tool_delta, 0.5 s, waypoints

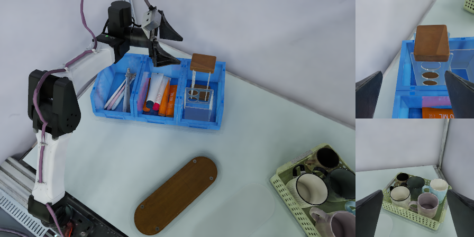R 277 414 -107, 62 -16 77, 78 -1 -63, 85. L -8 558 535, 99 8 -8, -9 9 -99, 85. Camera 770, -1 89 45, 100 2 0

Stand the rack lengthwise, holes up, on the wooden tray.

L446523530487497487500
